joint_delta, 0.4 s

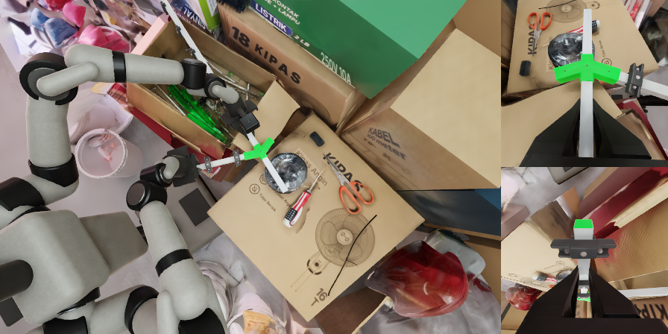R joints 44 167 105 -136 30 28 -71, 334 36 162, 31 -14 -94, 36 93 -2, 14. L joints 51 165 64 -90 94 -4 -55, 521 29 157, -4 -71 -70, -100 5 1, 17. Camera 422 -115 904, 6 8 -99, 82 -57 0

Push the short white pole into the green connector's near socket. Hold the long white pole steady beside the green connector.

R500497494503497492501486 L500500500500500500500483
